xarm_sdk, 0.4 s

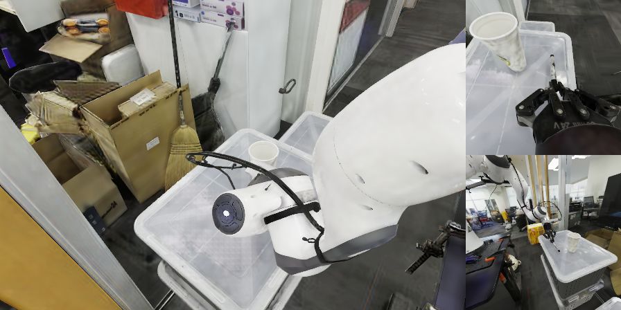R 555 -8 75, -1 -66 -76, -100 -1 3, 20. Camera 380 413 738, 44 -55 -70, -81 -59 -5
arm.set_servo_cartesian([555.3, -7.7, 75.4, 178.1, -40.9, -87.9])
arm.set_gripper_position(189)

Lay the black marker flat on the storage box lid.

arm.set_servo_cartesian([573.7, -11.3, 43.4, 180.0, -49.0, -88.9])
arm.set_gripper_position(2)
